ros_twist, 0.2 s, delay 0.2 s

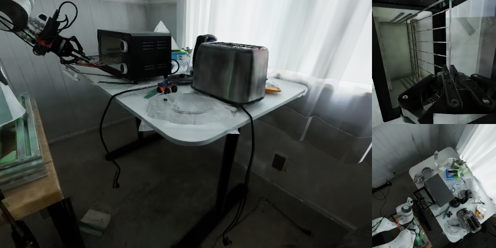R 312 294 92, 82 -3 -57, -57 -1 -82, 9. Camera 114 -646 243, 57 67 -48, 77 -63 3

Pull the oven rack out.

twist: {linear: {x: 0.000, y: -0.001, z: 0.002}, angular: {x: 0.03, y: 0.00, z: -0.01}}
gripper: {position: 0.024}
